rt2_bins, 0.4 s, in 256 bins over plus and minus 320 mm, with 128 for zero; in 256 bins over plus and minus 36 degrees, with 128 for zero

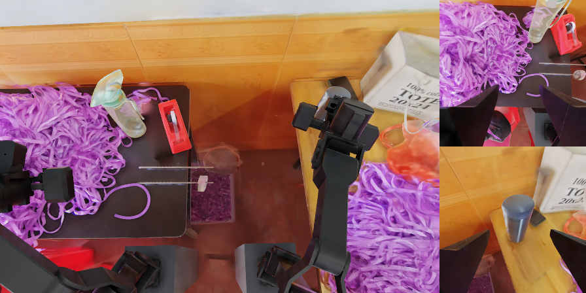R 371 -326 174, 75 -32 -58, -40 -92 0, 84. L 194 328 259, 44 0 -90, 3 -100 1, 56. Camera 42 -37 815, 36 0 -93, -2 -100 -1

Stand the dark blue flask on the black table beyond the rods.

0 134 125 122 121 112 128 4 128 128 128 128 128 128 87
